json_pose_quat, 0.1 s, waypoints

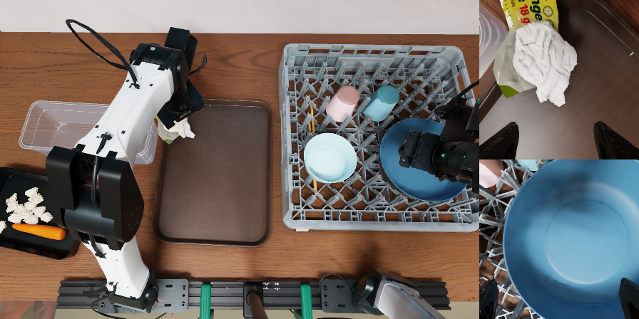R 275 -335 217, 40 -12 -91, -30 -95 0, 80. L 413 177 126, 14 8 -99, 59 -80 2, 51. Camera 63 34 792, 33 0 -94, 0 -100 0
{"right": {"position": [0.275, -0.335, 0.217], "rotation": [0.030, 0.965, -0.148, 0.213], "gripper": 0.080}, "left": {"position": [0.413, 0.177, 0.126], "rotation": [0.013, -0.947, -0.312, -0.081], "gripper": 0.051}}

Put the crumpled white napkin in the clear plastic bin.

{"right": {"rotation": [0.033, 0.966, -0.148, 0.211]}, "left": {"position": [0.406, 0.180, 0.100], "rotation": [0.022, -0.940, -0.334, -0.064], "gripper": 0.052}}
